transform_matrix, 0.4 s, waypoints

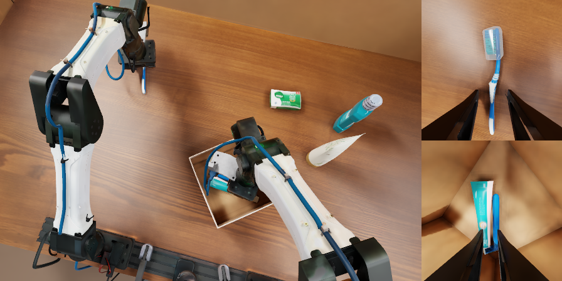R 240 -78 41, -13 9 -99, 98 -14 -15, 23. L 526 288 18, 15 5 -99, 32 -95 0, 48. Camera 145 -21 763, 26 6 -96, 25 -97 0
right matrix: 0.153 0.979 -0.133 0.240 0.985 -0.141 0.095 -0.078 0.074 -0.146 -0.987 0.041; gripper: 0.023
left matrix: 0.936 0.318 0.150 0.526 0.314 -0.948 0.051 0.288 0.158 -0.001 -0.987 0.018; gripper: 0.048

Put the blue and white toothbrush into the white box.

right matrix: 0.127 0.989 -0.076 0.252 0.986 -0.117 0.123 -0.074 0.113 -0.090 -0.990 0.121; gripper: 0.024
left gripper: 0.000
